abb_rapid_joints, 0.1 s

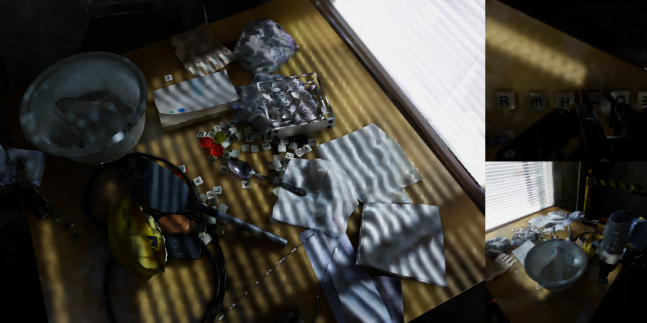R joints 2 20 11 -151 -23 171 36, 389 131 19, 0 1 -100, 0 100 1, 17. Camera 465 -397 768, 34 31 -89, 64 -77 -3
MoveAbsJ [2.2,19.8,10.8,-151.2,-23.5,170.7,36.4], vmax, fine, tool0;
g_MoveTo 17.5;

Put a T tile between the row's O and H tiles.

MoveAbsJ [2.8,20.4,10.0,-150.9,-24.1,171.1,36.8], vmax, fine, tool0;
g_MoveTo 32.5;
